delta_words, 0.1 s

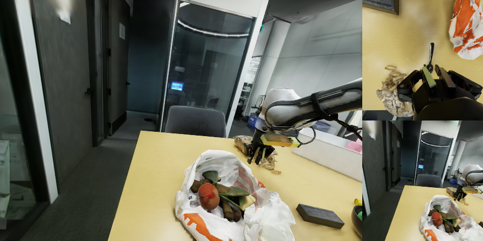R 400 353 583, 2 100 5, -100 3 -5, 34. Camera 444, 5 33 94, 99 -16 0

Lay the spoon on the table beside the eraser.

R left 11 down 8 tipnear 3 cw 3 tipleft 2
